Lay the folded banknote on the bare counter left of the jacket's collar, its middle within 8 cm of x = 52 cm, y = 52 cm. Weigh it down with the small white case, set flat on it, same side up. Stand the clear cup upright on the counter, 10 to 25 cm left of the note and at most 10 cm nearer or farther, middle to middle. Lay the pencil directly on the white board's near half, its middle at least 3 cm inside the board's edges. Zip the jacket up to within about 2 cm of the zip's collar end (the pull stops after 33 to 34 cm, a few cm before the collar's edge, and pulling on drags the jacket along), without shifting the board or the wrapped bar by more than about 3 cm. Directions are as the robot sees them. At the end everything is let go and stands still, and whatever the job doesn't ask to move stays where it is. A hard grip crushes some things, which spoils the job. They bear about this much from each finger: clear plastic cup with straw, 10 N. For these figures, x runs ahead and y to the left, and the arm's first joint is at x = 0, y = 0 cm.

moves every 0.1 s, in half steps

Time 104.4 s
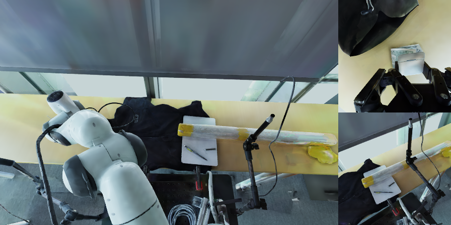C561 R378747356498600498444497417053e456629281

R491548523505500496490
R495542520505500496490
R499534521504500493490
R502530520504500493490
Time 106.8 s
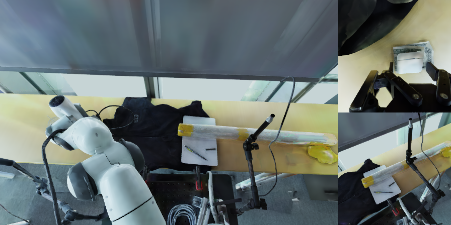C561 R376755359500600500444500417072e453641280

R505374496
R512366491
R519374483
R523416477
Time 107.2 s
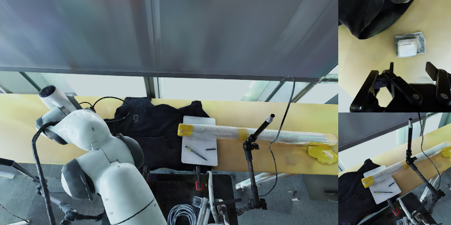C561 R374738362499600502444501417071e454632280

R525454473
R524482472
R522494476
R518494478
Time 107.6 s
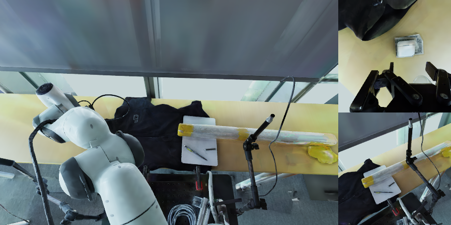C561 R375735361500600501444501417071e455627280

R515490483
R513490482
R511498478
R508510475
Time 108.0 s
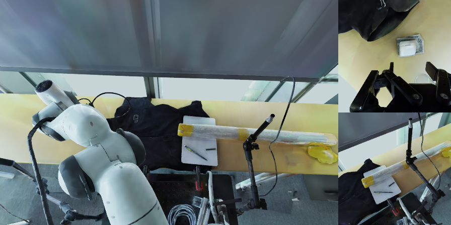C561 R377731361501600502443502418071e456624280

R503520476
R500522481
R498516492
R498508499
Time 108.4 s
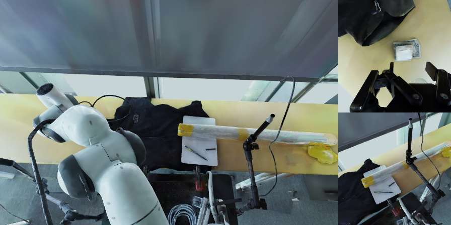C561 R378734358501600500444500417071e456623280

R497502505
R498500508
R497500505
R497500505
R497500505
R497500505
R497500505
R497500505
